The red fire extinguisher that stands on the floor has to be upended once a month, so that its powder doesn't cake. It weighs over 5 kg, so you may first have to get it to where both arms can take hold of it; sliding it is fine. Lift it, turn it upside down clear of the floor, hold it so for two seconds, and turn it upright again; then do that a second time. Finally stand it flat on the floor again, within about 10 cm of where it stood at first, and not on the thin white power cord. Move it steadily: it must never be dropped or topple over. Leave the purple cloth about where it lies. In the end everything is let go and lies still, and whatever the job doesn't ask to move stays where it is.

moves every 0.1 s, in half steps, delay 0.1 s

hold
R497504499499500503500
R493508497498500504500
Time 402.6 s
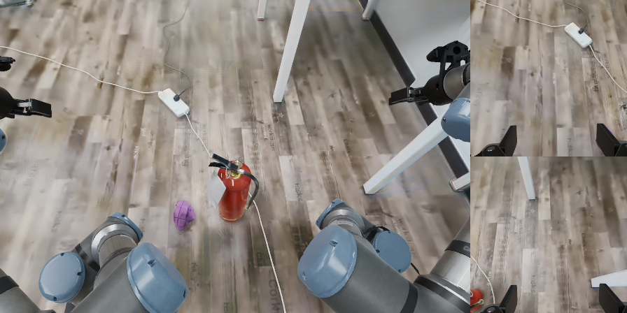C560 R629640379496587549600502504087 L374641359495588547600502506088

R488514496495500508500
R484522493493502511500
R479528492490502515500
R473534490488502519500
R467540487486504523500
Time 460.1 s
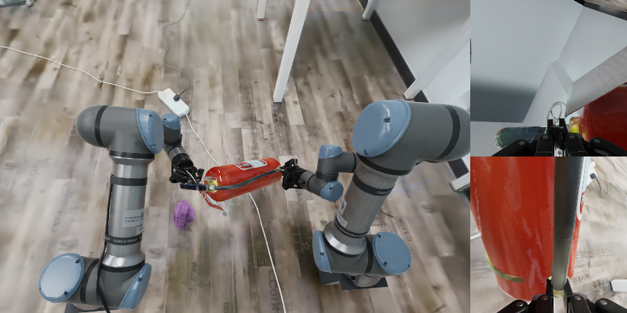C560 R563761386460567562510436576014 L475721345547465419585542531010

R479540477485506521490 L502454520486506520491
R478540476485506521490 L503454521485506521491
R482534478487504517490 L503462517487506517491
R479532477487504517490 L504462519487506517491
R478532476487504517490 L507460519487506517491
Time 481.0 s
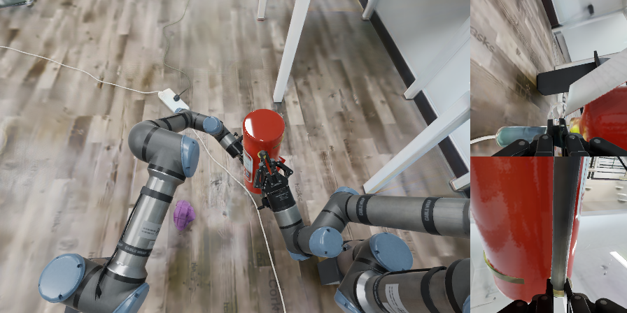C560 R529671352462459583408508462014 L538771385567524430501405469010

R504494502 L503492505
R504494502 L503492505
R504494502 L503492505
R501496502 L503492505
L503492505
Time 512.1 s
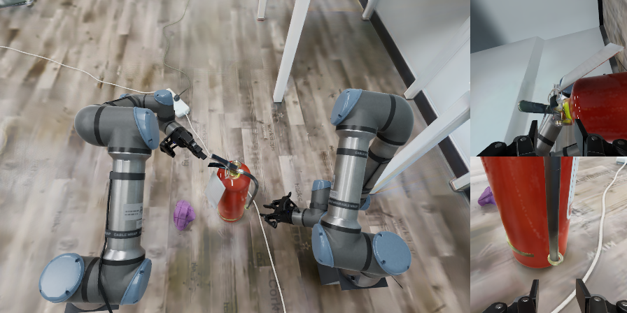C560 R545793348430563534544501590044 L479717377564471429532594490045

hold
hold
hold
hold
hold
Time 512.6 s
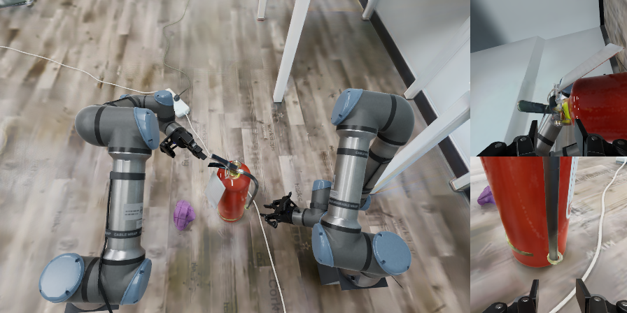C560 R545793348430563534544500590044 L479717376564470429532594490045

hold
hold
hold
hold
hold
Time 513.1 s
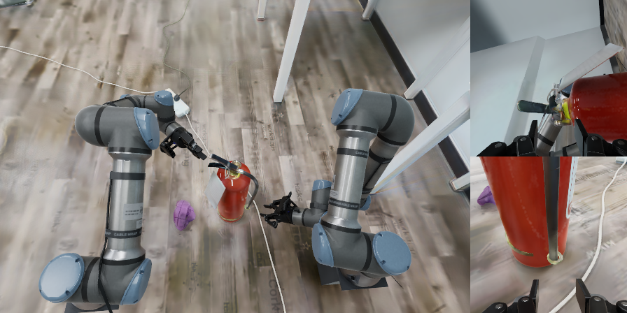C560 R545793348430563534544501590044 L479717376564470429532594490045

hold
hold
hold
hold
hold
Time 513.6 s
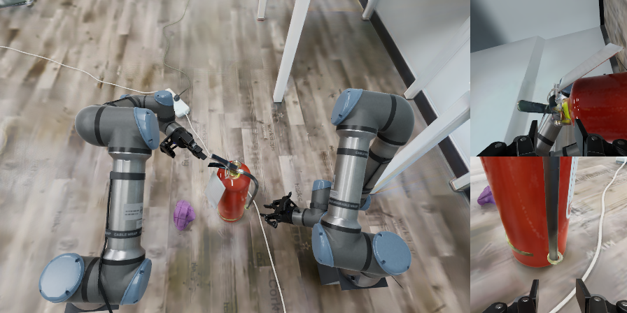C560 R545793348430563534544501590044 L479717376564470429532594490045

done
